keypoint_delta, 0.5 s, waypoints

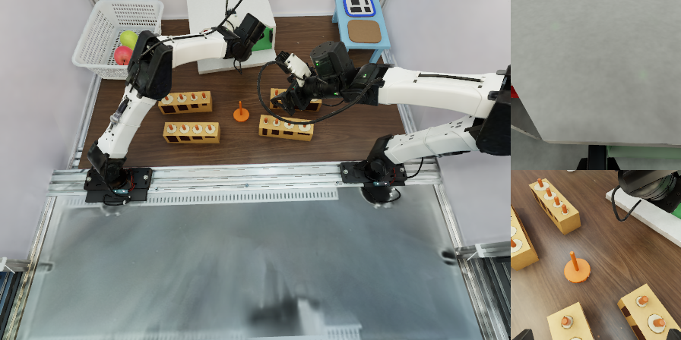R 79 575 492, -67 60 43, 54 0 84, 89. L -87 666 785, -22 54 81, 97 5 24, 11. Camera 746, 0 92 39, 100 0 0

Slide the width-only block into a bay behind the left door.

R526511541535537468494523472 L501500486533493510496493507
